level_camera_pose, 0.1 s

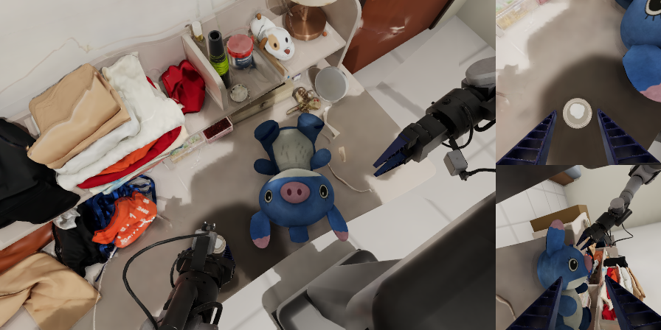R 285 661 220, -75 26 -60, -36 -93 4, 59. L -80 797 73, 13 74 66, 98 0 -20, 57. Camera 854, 0 94 33, 100 0 0
R571665305425526440464407504059 L480699268513574566598500480057

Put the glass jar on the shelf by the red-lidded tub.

R571665305425526440464407504060 L480701269513574566598500480058
